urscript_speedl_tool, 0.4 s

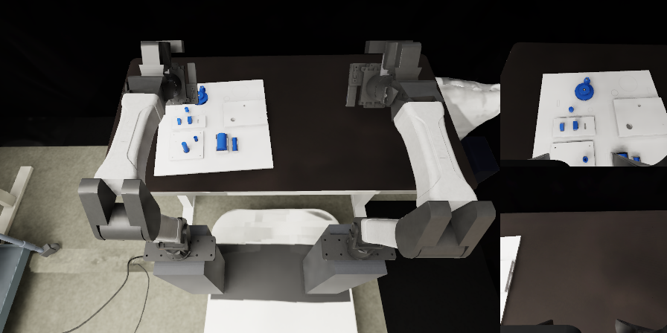R 287 612 528, -1 64 77, 100 1 0, 72. L -205 629 555, -1 67 75, 100 -1 2, 73. Camera 848, -2 88 47, 100 2 0

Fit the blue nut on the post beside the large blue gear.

speedl(in_tool([0.000, 0.000, 0.000, 0.00, 0.00, 0.00]), a=5) # right
rq_move(5) # right
speedl(in_tool([-0.006, -0.002, -0.027, 0.00, 0.02, 0.00]), a=5) # left
rq_move(4) # left
